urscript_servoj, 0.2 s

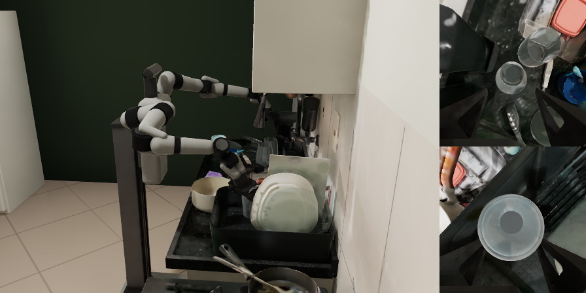R joints -16 83 -10 -116 37 47 -48, 459 -356 121, 29 29 -91, 71 -71 0, 86. L joints -61 47 -45 -49 8 9 -77, 547 408 156, 15 -30 -94, -90 -43 0, 89. Camera 499 -1749 847, -10 93 -34, 99 11 0
servoj([-0.2875, 1.4426, -0.1723, -2.0227, 0.6378, 0.8289, -0.8412]) # right
rq_move(12) # right
servoj([-1.0719, 0.8200, -0.7901, -0.8539, 0.1316, 0.1626, -1.3451]) # left
rq_move(2) # left

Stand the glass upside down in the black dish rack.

servoj([-0.2754, 1.4564, -0.1708, -2.0301, 0.6565, 0.8222, -0.8199]) # right
rq_move(31) # right
servoj([-1.0705, 0.8171, -0.7856, -0.8474, 0.1309, 0.1656, -1.3444]) # left
rq_move(0) # left
